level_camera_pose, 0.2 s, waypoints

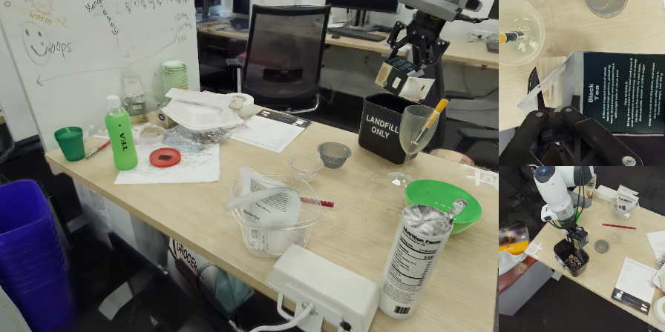R 414 243 889, -24 97 9, -66 -23 72, 74. Camera 522, 1 53 85, 100 -2 0
R603561472476597509434477572074

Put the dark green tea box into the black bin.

R606563478477597511442477578055
